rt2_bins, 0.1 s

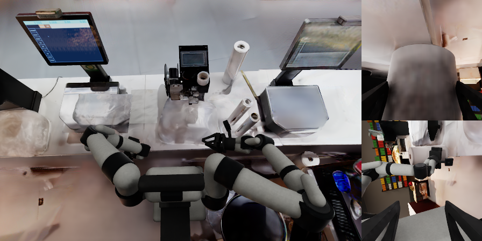R 191 -147 360, 18 92 -35, -8 -34 -94, 58. L 235 311 65, 20 59 -78, -97 25 -6, 84. Camera -15 -30 1208, 35 0 -94, -2 -100 -1

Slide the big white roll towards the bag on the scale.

0 128 128 128 128 128 128 89 128 132 128 128 127 126 23
